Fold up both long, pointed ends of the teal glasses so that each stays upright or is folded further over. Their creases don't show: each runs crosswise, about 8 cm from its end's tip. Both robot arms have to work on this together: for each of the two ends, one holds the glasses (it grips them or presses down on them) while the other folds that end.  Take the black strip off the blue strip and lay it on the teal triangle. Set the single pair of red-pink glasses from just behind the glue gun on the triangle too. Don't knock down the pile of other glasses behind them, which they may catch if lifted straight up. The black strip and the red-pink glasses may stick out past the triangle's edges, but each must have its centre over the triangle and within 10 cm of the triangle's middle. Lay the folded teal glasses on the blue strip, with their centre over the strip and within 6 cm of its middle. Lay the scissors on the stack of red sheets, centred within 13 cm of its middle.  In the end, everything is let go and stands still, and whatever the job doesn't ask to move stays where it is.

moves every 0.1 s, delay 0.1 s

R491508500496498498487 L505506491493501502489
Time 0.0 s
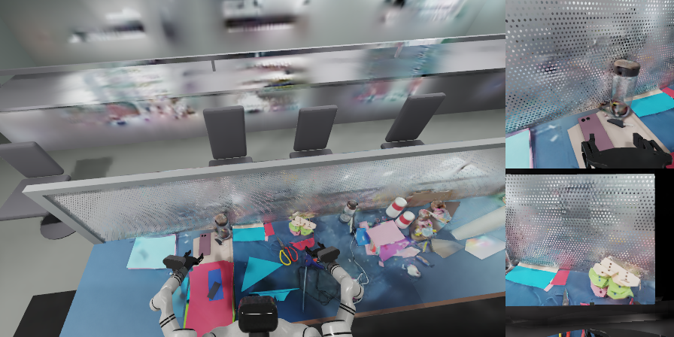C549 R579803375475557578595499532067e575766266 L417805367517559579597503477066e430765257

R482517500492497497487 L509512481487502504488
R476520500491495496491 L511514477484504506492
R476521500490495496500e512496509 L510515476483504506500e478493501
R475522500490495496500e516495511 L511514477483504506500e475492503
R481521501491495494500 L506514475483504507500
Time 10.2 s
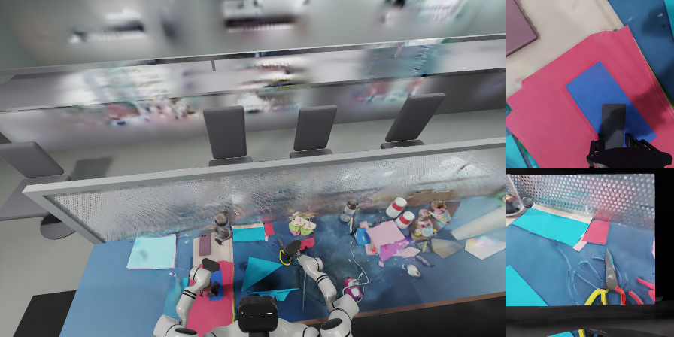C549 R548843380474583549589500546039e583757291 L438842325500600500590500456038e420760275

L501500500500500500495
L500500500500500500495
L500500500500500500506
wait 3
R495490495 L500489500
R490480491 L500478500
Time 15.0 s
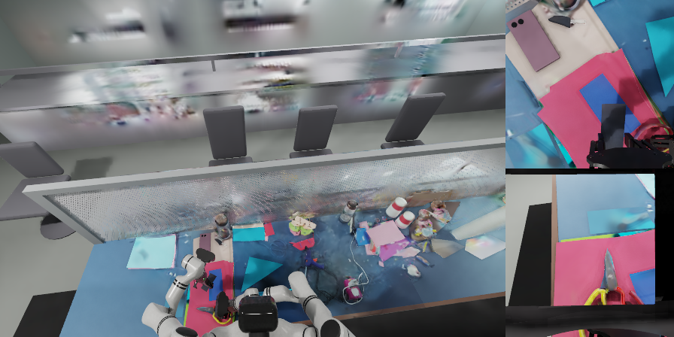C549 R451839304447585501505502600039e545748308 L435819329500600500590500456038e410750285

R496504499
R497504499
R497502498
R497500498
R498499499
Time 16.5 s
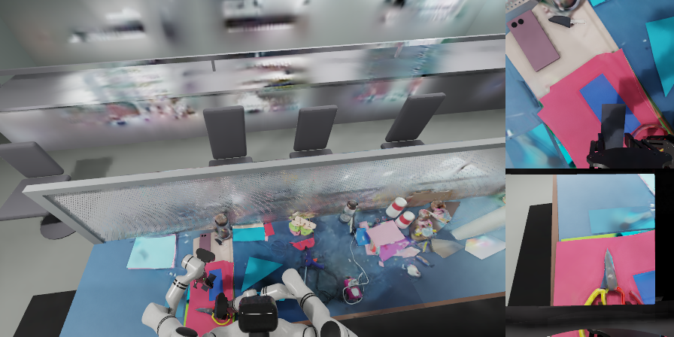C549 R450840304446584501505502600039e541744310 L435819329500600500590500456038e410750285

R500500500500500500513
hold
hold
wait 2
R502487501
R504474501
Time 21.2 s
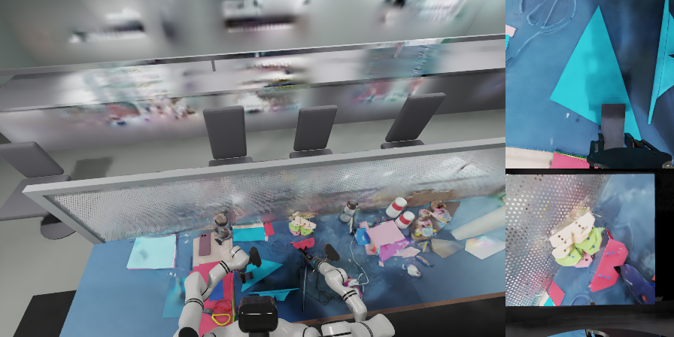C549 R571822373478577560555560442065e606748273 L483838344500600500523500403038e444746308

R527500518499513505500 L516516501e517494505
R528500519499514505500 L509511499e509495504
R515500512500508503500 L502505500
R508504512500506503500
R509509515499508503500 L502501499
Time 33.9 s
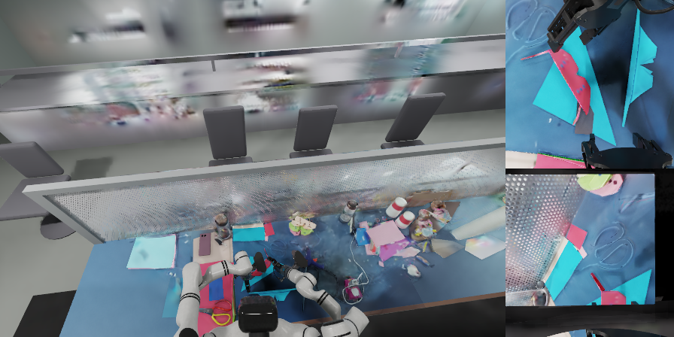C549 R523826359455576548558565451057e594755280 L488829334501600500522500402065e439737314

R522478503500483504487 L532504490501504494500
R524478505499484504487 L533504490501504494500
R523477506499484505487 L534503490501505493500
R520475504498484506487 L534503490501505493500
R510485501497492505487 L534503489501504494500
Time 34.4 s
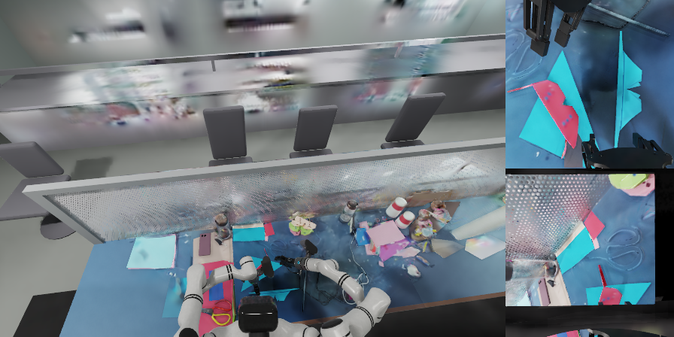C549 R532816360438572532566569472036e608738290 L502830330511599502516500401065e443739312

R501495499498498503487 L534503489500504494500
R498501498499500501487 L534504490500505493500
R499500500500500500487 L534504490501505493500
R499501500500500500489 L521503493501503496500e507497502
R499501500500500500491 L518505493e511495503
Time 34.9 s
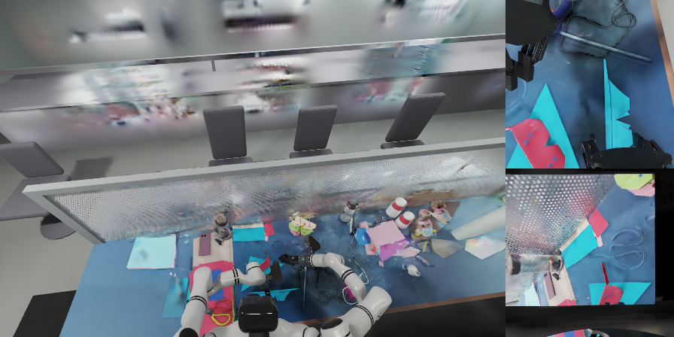C549 R534813360435571527565571473014e608737291 L518832325522598502509500400065e449742310

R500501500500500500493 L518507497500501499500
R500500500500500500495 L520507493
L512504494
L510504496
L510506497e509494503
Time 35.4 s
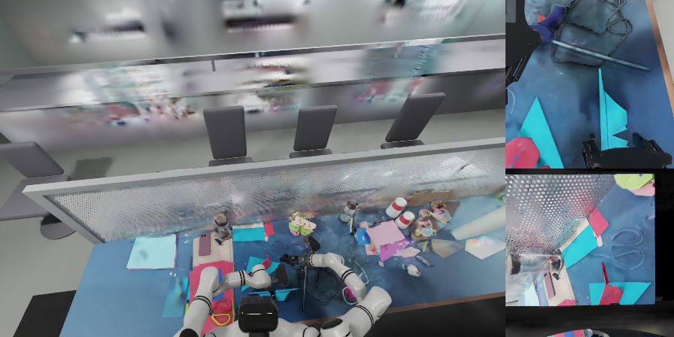C549 R534813360435571527565571473000e608737291 L525836324523597502508500400065e455741310

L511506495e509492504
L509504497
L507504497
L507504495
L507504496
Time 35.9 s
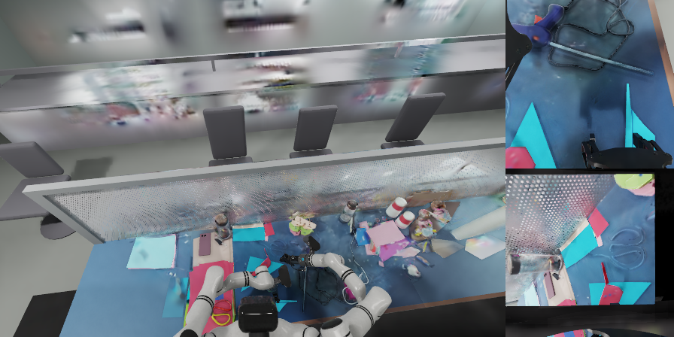C549 R534813360435571527565571473000e608737291 L528838323523597502508500400065e460740311

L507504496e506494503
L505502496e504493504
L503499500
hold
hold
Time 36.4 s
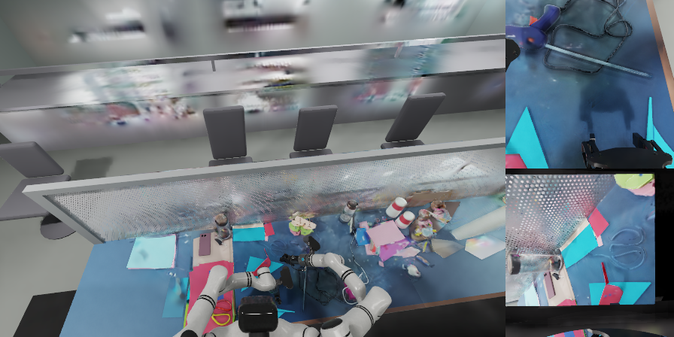C549 R533813360435571527565571473000e608737291 L530839322523597501508499400065e462738311

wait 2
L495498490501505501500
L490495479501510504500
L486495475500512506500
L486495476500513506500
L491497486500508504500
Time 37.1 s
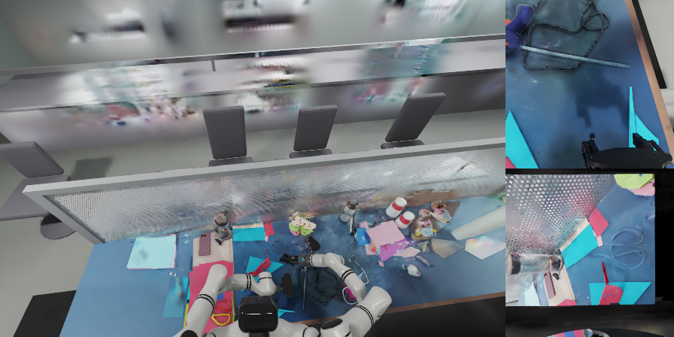C549 R533813360435571527565571473000e608737291 L526837314518598499494500400065e461737312

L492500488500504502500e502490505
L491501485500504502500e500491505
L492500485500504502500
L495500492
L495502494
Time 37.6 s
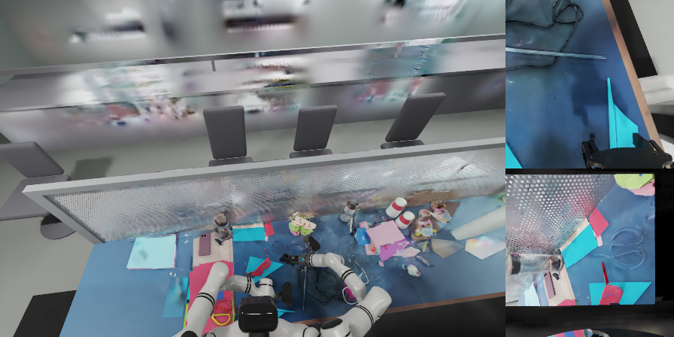C549 R533813360435571527565571473000e608737291 L522837306514599497485499401065e461734314

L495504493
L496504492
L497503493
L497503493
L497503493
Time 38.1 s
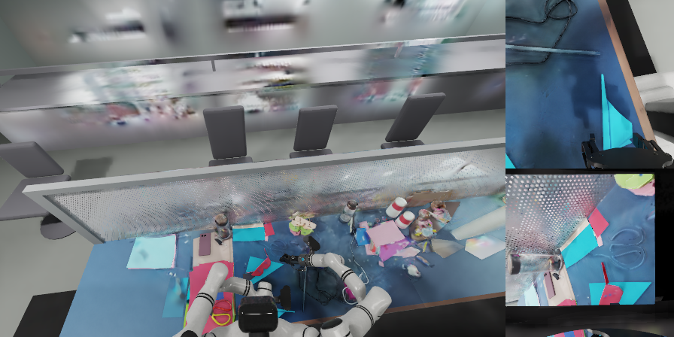C549 R533813360435571527565571473000e608737291 L520839303513599498485500401065e460735313

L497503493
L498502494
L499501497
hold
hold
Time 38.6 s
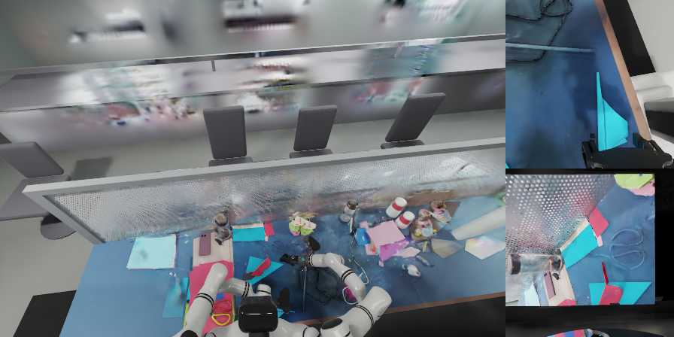C549 R533813360435571527565571473000e608737291 L519839301513599498485500401065e460736313

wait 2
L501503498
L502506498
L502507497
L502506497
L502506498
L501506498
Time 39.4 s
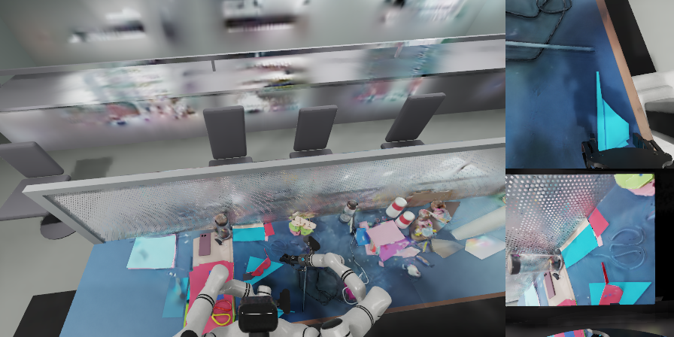C549 R533813360435571527565571473000e608737291 L520842301513599498485500401065e460737312

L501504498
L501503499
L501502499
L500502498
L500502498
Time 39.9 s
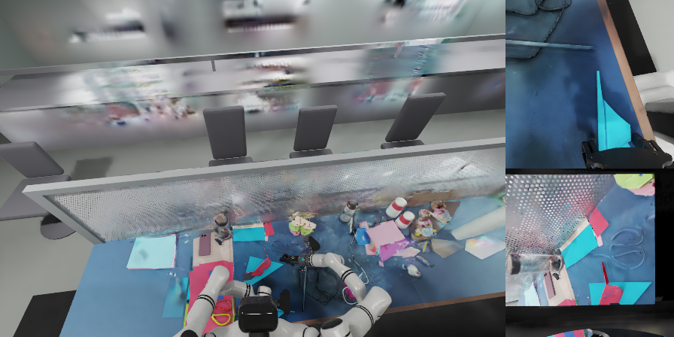C549 R533813360435571527565571473000e608737291 L520844301513599498485500401065e461739311

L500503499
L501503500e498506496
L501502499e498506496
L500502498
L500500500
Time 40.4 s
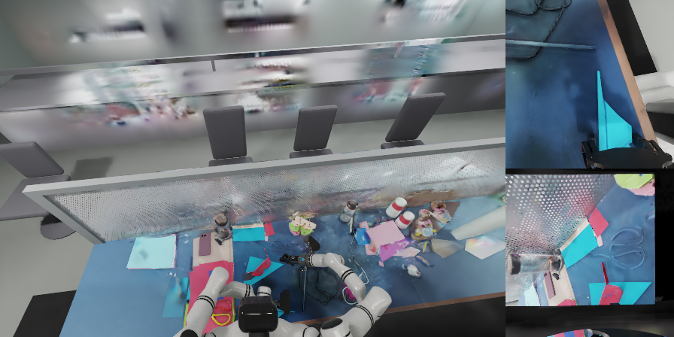C549 R533813360435571527565571473000e608737291 L520844301514599498485500401066e460740310

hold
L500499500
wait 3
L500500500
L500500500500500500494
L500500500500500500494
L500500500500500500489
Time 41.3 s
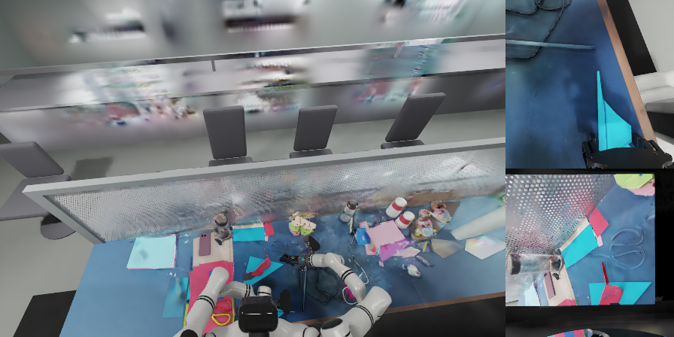C549 R533813360435571527565571473000e608737291 L520844301514599497485499401061e460740310

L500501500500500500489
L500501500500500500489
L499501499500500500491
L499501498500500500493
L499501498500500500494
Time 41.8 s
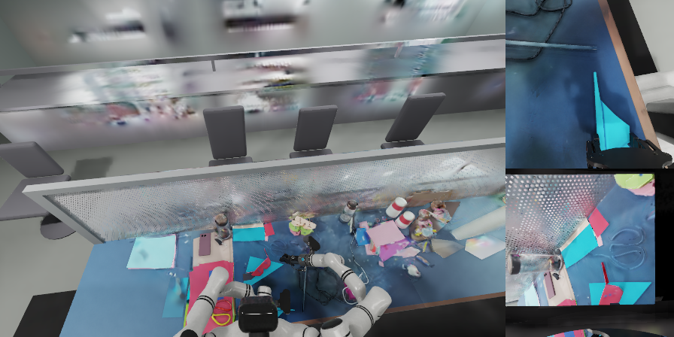C549 R533813360435571527565571473000e608737291 L520844301514599498485500401052e460740310

L499501499500500500494
L499501499500500500504
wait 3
L497488501
L494475503
L493469512
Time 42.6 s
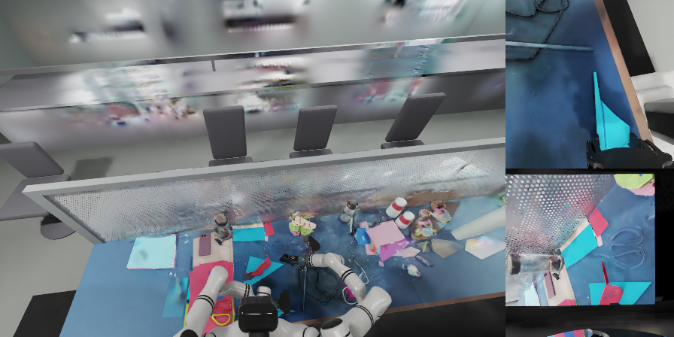C549 R533813360435571527565571473000e608737291 L520839300514599497485499401052e458738312

L490469516
L490476518499494500500
L490483519498489499500
L489488520497485498500
L489490519496483497500
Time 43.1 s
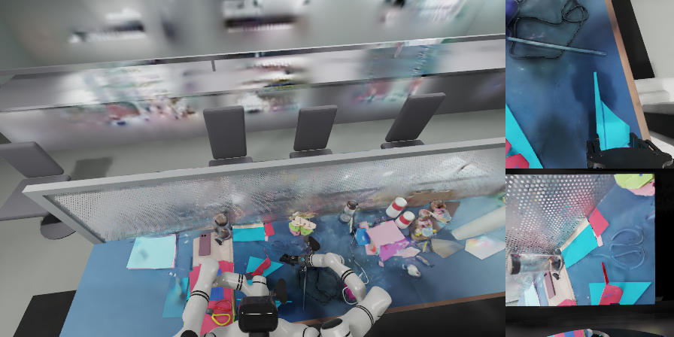C549 R533813360435571527565571473000e608737291 L515828308516599496498496400052e451732317

L488492522496481497500
L488493523496481498500
L488494524496481498500
L488494524496481497500
L487494524496481497500
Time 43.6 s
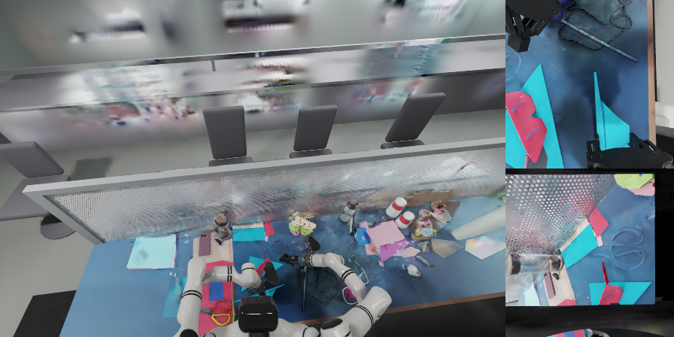C549 R533813360435571527565571473000e608737291 L511824317522597494527488405052e441731317

L487494525496481498500
L487494524496481498500
L487494523496481497500
L487495524495481497500
L487495524495481497500
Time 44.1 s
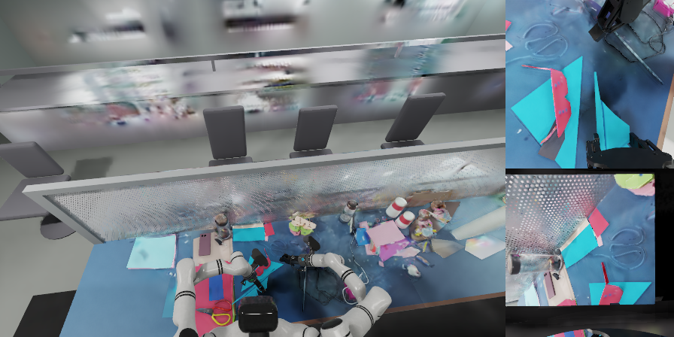C549 R533813360435571527565571473000e608737291 L505821330529596494559477423052e432730316

R488504501 L488494523496481498500
R476507503 L487494523496481498500
R469507502 L488494522496483498500
R472505502 L489496518497486498500
R478505501 L492496514498489498500e495504496
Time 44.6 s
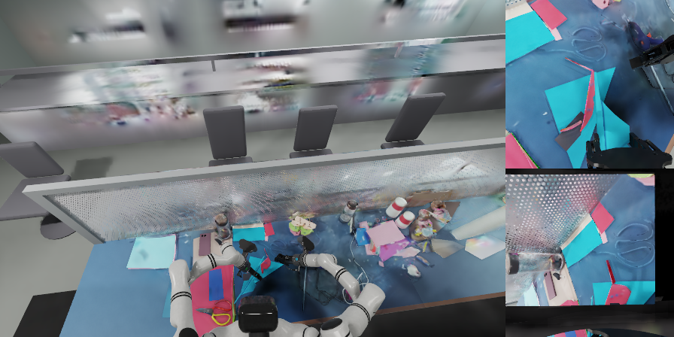C549 R524816361435571527565571472000e604739294 L500818341534594497579470447052e427730314

R487502501 L495498509499494499500e497505497
R490502501 L495500506499495500500
R490504502 L497499505498494499500
R489504500 L496498507498494499500
R491503501 L496499507499495500500
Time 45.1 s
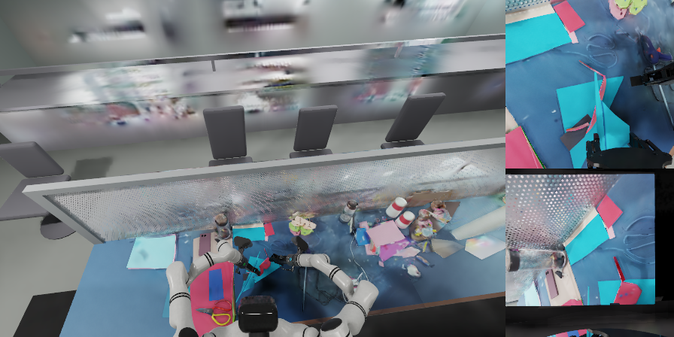C549 R518817362435571527565571473000e601741297 L498817345536593498584466457052e426731313

R493502501 L496499506499496500500
R493502501 L497498506500496500500
R493503500 L497498506500496500500
R493503500 L497498506500496499500
R495502500 L497499505
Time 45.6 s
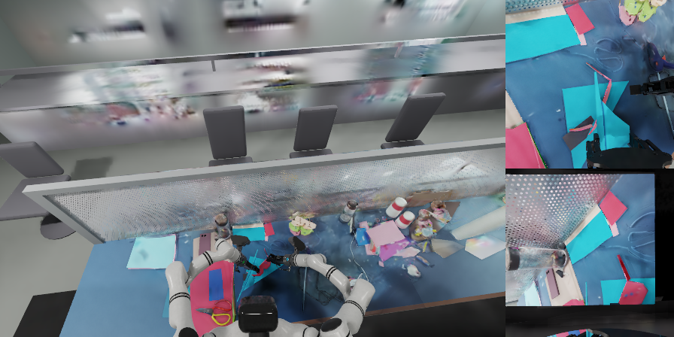C549 R515818362435571527565571473000e599742298 L497816347537593499586465463052e425730313

R498501501 L498500503
hold
hold
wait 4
R489504504
R478509509
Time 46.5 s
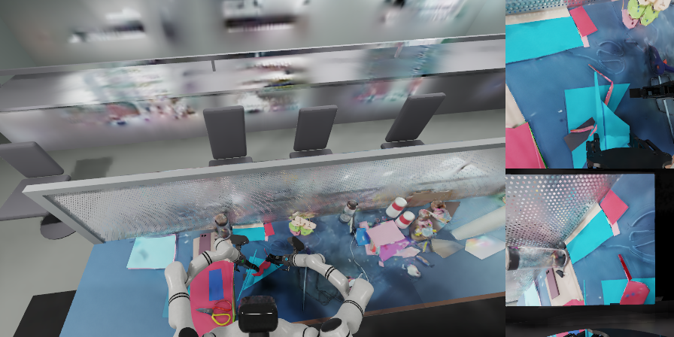C549 R513819363435571527565571473000e596743300 L496816348537593500587465464052e425731313

R469510510
R467511510
R469505511
R471500511
R479486509
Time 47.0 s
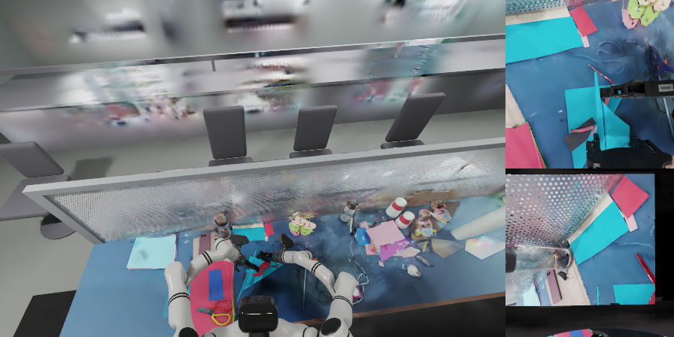C549 R500823368435571527565570473000e586745306 L496816348537593500587465464052e425731313

R485475504
R489473498
R489476492
R488482484
R488486481
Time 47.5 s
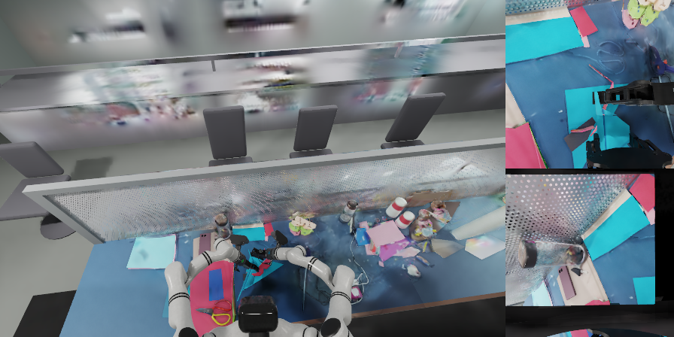C549 R491811366434570527564571471000e586740310 L496816348537593500587465464052e425731313

R499491479
R509493481
R523495486
R531495489
R536495491e528497480
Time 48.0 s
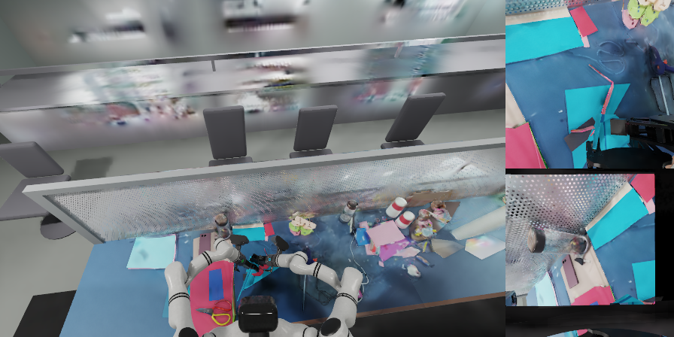C549 R496807357434570527565571474000e595738306 L496816348537593500587465464052e425731313

R535494490e527496478
R531497483
R528499478
R514503473
R504507471
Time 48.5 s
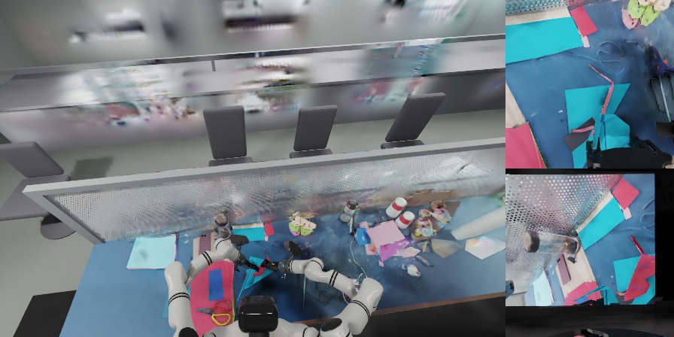C549 R508805349434570527565571473000e605737296 L496816348537593500587465464052e425731313

R495509467
R492509468
R491510467
R490510467e493525468
R490510467e491525466
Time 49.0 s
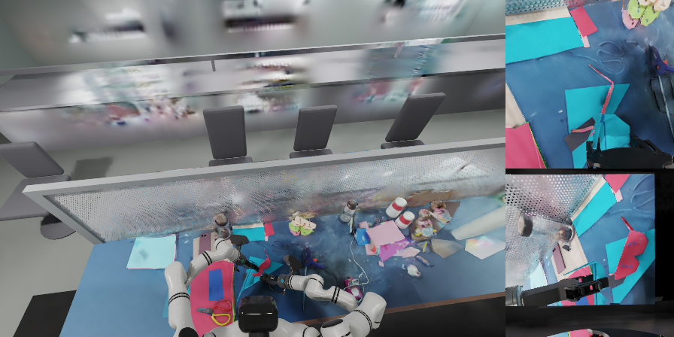C549 R505809333435571527566571473000e606744284 L496816348537593500587465464052e425731313

R490508468
R489509468
R489510468
R483511473
R479512479
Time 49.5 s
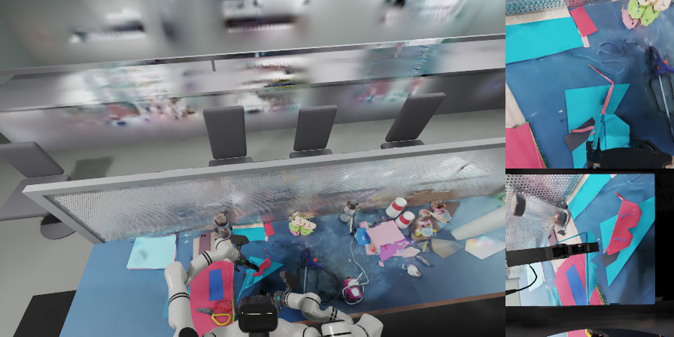C549 R499815316435571527566571474000e599755269 L496816348537593500587465464052e425731313

R473512490
R470514498e467520491
R468512505e465518499
R467510508
R468507510
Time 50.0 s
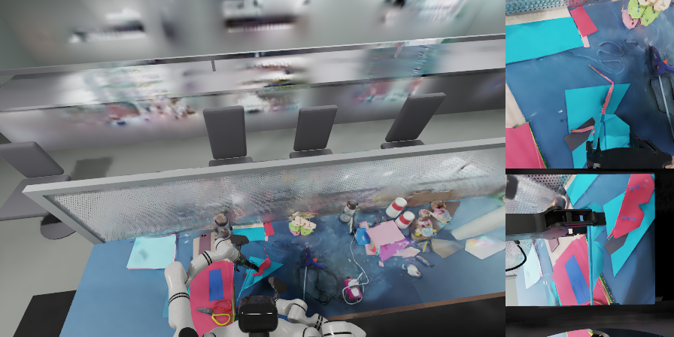C549 R484823315435571527566570473000e585763265 L496816348537593500587465464052e425731313

R468504509
R476489507
R483475504
R490471509e495499521
R494473513e499496530
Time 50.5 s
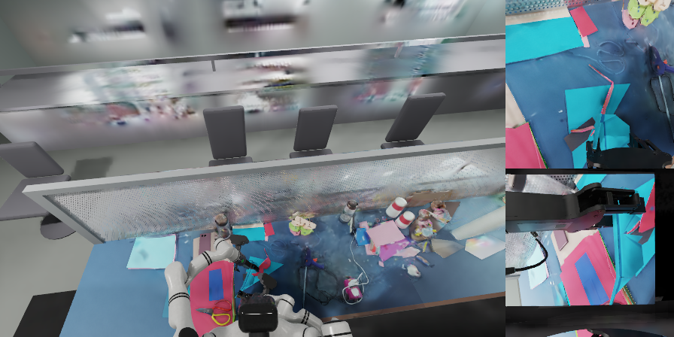C549 R474817319434571527565571472000e575766271 L496816348537593500587465464052e425731313

R500478520
R502482523
R504490519
R504497512e510490523
R505500508e512489522
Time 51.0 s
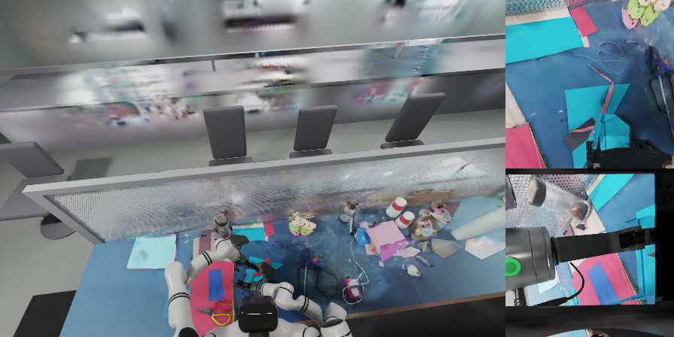C549 R474809328434570527565571472000e575763282 L496816348537593500587465464052e425731313

R505499509
R503499507
R503499508
R503499508e506492513
R502499506e507492513
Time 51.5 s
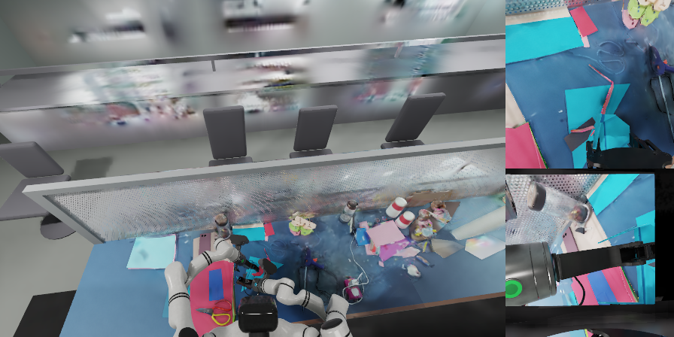C549 R476808331434571527565571473000e578760288 L496816348537593500587465464052e425731313

R502500503
hold
hold
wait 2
R510498491
R520494483
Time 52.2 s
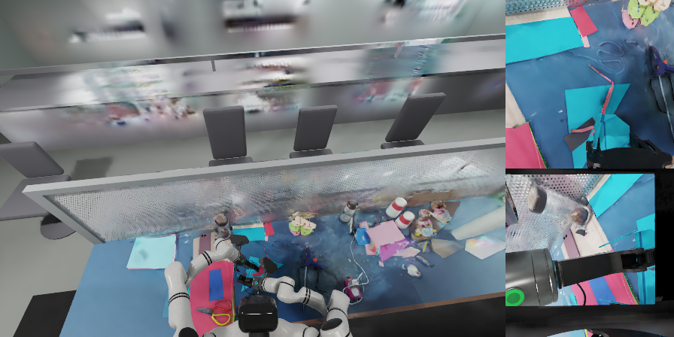C549 R477808332434570527565571473000e581758291 L496816348537593500587465464052e425731313

R528494480
R530495481
R531496482 L488504498500496503500
R532497484 L476507497500492505500
R535499489500500499540 L467510497501491507500
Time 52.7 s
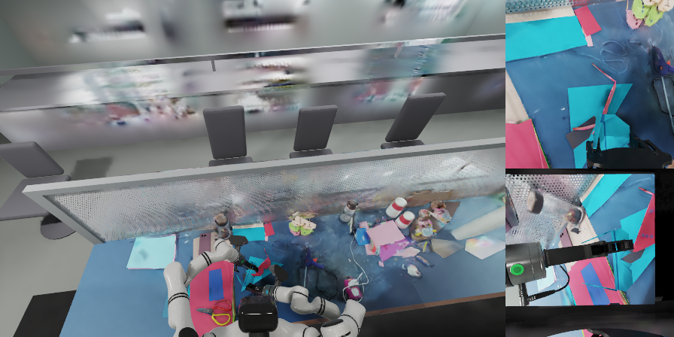C549 R491804321434570527565571473000e595755280 L492818347534594502590468470052e422730312

R536501492500500499540 L465510498501490507500
R538504498500501499540e531479477 L466510497501490507500
R537505501500501500537e529476479 L466511498501490507500
R537505501499501500524 L466511497501490507500
R538506502500501499512 L466510497501489507500
